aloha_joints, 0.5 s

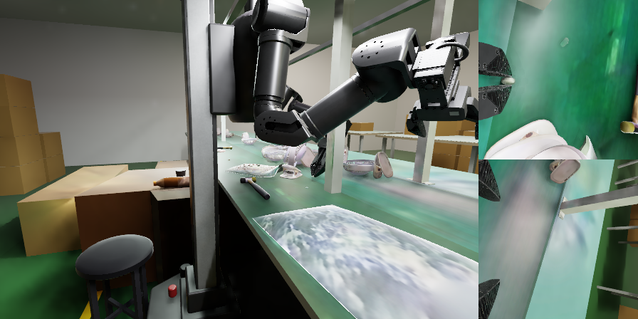R joints 4 -6 -46 -130 32 46 93, 378 -437 210, 75 32 -58, 39 -92 0, 92. L joints 119 163 90 -71 -3 -25 -84, 274 -23 29, -53 -8 -84, -17 98 1, 9. Camera -282 -860 264, 26 95 -18, 96 -26 -1
[2.084, 2.848, 1.566, -1.235, -0.044, -0.442, -1.462, 0.09, 0.067, -0.111, -0.807, -2.262, 0.551, 0.809, 1.615, 1.00]

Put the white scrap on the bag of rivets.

[2.043, 2.855, 1.557, -1.250, -0.002, -0.427, -1.467, 0.00, 0.067, -0.111, -0.807, -2.262, 0.551, 0.809, 1.615, 1.00]
